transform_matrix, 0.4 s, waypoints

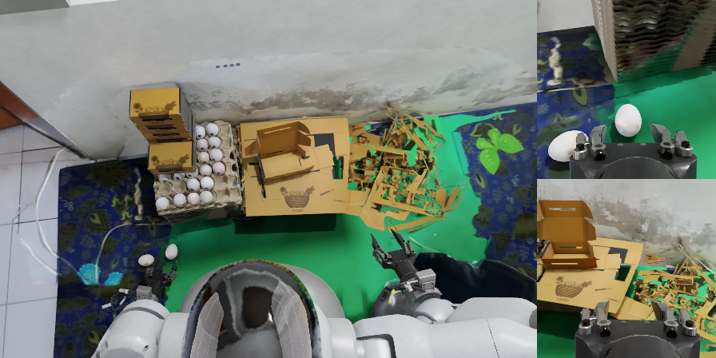R 296 -329 382, 77 23 -60, 29 -96 0, 60. L 206 365 53, 74 -3 -67, -4 -100 -1, 61. Camera 72 -9 1478, 32 2 -95, 8 -100 1
right matrix: 0.574 0.290 0.766 0.296 0.175 -0.957 0.231 -0.329 0.800 0.002 -0.601 0.382; gripper: 0.060
left matrix: 0.669 -0.043 0.742 0.206 -0.033 -0.999 -0.028 0.365 0.742 -0.006 -0.670 0.053; gripper: 0.061

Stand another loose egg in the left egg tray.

right matrix: 0.575 0.289 0.766 0.296 0.175 -0.957 0.230 -0.330 0.799 0.002 -0.601 0.382; gripper: 0.061
left matrix: 0.668 -0.048 0.743 0.234 -0.036 -0.999 -0.032 0.363 0.744 -0.006 -0.669 0.027; gripper: 0.062
